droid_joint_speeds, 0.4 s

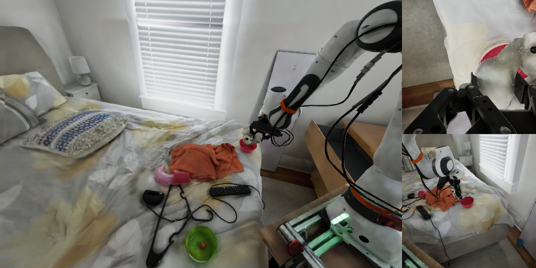R joints -1 21 -2 -139 -21 169 69, 531 -16 128, 17 -9 -98, 78 62 8, 47. Camera -52 661 691, 75 -37 -56, -41 -91 5

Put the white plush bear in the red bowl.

[0.11, 0.27, -0.12, 0.08, -0.05, 0.20, 0.08, 0.91]
